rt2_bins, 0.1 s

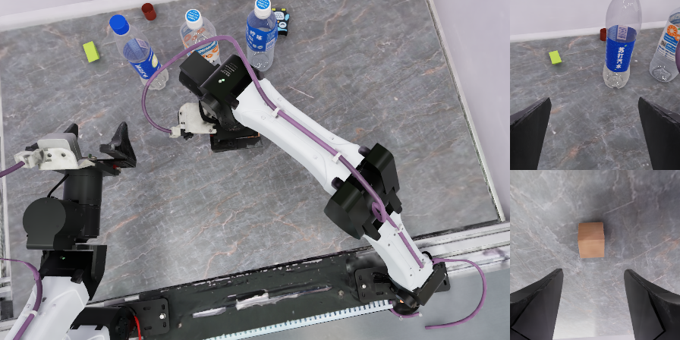R 366 -25 65, 4 2 -100, 100 -2 4, 60. L 369 256 185, 100 -10 -2, -10 -100 -1, 84. Camera 145 -5 753, 19 -2 -98, -14 -99 0

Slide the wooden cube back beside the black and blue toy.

0 128 128 121 126 130 128 76 128 128 128 128 128 128 1
